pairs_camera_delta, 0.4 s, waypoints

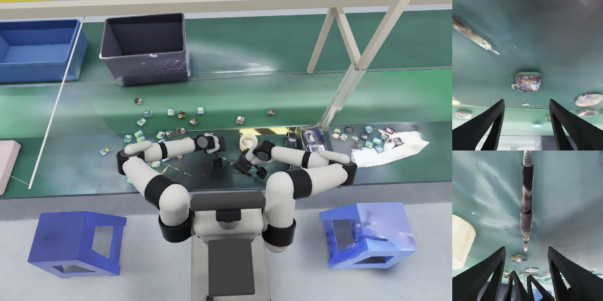R 64 64 1247, -34 21 92, -56 74 -37, 50. L -60 -19 1297, -7 8 99, -98 17 -8, 53. Camera 1202, -1 -46 -89

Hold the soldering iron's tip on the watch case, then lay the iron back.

R: position x=+1 y=+3 z=+1 rotation rx=+0.1 ry=+0.3 rz=+0.4 grip=-1 | L: position x=-1 y=-2 z=-1 rotation rx=+0.1 ry=-0.1 rz=+0.0 grip=+1
